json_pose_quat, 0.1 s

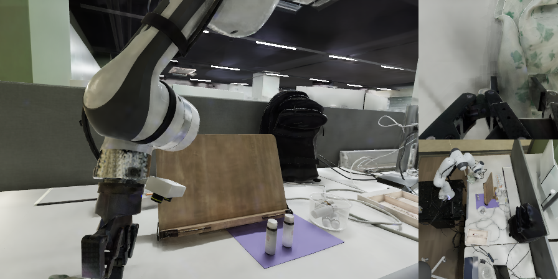R 370 318 30, -33 14 -93, -83 43 35, 42. Camera 40 293 311, 92 -38 -11, -38 -92 4
{"arm": {"position": [0.370, 0.318, 0.030], "rotation": [0.106, 0.515, -0.838, -0.146], "gripper": 0.042}}

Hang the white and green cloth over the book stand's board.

{"arm": {"position": [0.380, 0.324, 0.022], "rotation": [0.093, 0.521, -0.836, -0.148]}}
